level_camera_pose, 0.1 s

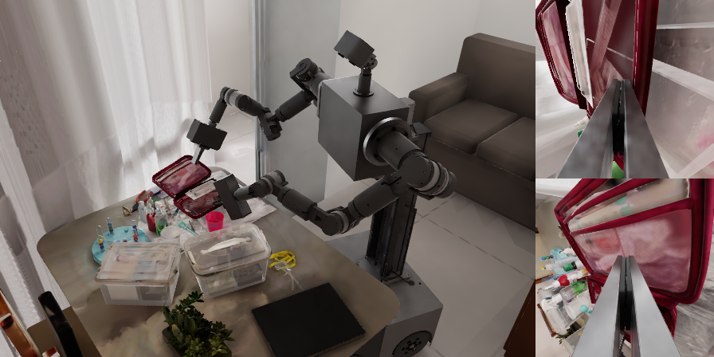R -298 1009 1606, -44 81 -40, 60 59 54, 0. L -195 1068 1402, -57 60 56, 43 80 -42, 0. Camera 1120, 0 56 83, 100 0 0
R426752651456581460560559554000 L451767601443560556543580458000

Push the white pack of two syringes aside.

R431751641459582461560557556000 L451768600444562554546578458000
